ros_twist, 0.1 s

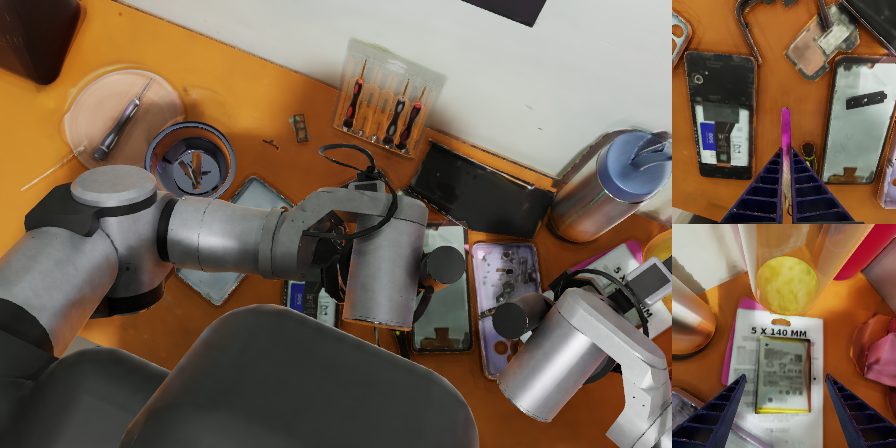R 354 -303 53, 43 -36 -83, -51 -85 10, 83. L 272 -11 55, 9 4 -99, 47 -88 1, 9. Camera 119 -25 1105, 19 8 -98, 39 -92 0

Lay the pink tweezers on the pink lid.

right_twist: {linear: {x: -0.070, y: 0.201, z: 0.040}, angular: {x: 0.04, y: 0.26, z: 0.80}}
right_gripper: {position: 0.084}
left_twist: {linear: {x: 0.077, y: 0.227, z: 0.079}, angular: {x: -0.30, y: -0.24, z: -0.54}}
left_gripper: {position: 0.000}
